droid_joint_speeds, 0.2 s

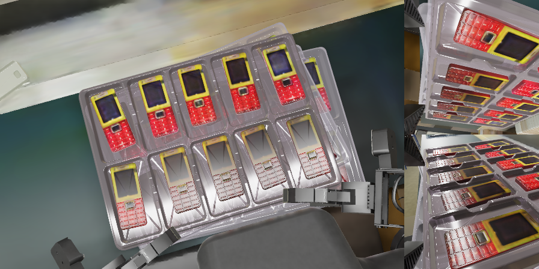R joints 70 -33 -39 -151 -127 52 -27, 139 -134 97, 24 73 -64, -22 -60 -77, 108. L joints 74 27 41 -155 123 57 25, 131 124 107, 27 -72 -64, 23 -60 77, 108. Camera 157 47 1007, 17 -5 -98, -28 -96 0

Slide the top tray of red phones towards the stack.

[-0.26, -0.47, -0.15, 0.29, -0.43, 0.08, -0.08, 0.00, 0.06, -0.27, -0.15, -0.17, -0.17, -0.11, 0.07, 0.00]
